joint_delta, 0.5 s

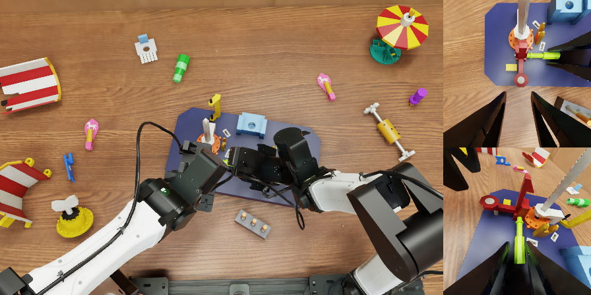R joints 28 102 30 29 -33 -42, 283 5 39, 29 77 -57, 96 -20 22, 26. L joints -43 74 42 -37 -14 -29, 225 92 90, 41 -7 -91, -19 -98 -1, 39. Camera 30 36 886, 33 -1 -94, -2 -100 0

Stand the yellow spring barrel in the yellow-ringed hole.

R447281461346462501501 L535505543403490399501
